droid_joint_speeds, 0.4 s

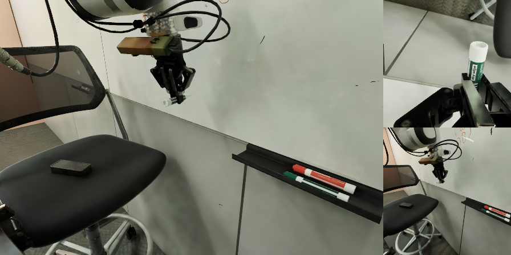R joints -23 11 22 -126 -8 151 3, 610 -4 153, 23 1 -97, -3 100 0, 18. Camera 163 -375 301, 75 54 -38, 58 -81 -1

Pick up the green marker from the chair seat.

[0.00, 0.14, 0.12, -0.04, 0.03, 0.15, -0.46, 1.00]
